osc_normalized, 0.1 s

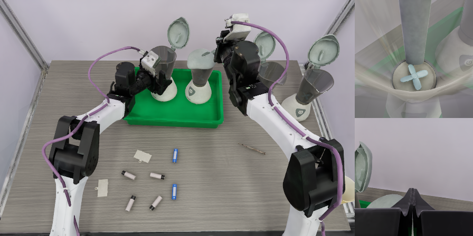R 602 -133 297, 99 16 2, 16 -99 -1, 0. L 618 49 99, 69 -71 -18, -71 -70 2, 60. Camera -3 7 850, 50 -1 -86, -1 -100 1

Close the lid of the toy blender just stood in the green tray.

[0.016, 0.043, -0.034, -0.005, 0.023, 0.005, 1.00, 0.000, -0.001, -0.004, 0.005, 0.015, 0.001, -1.00]
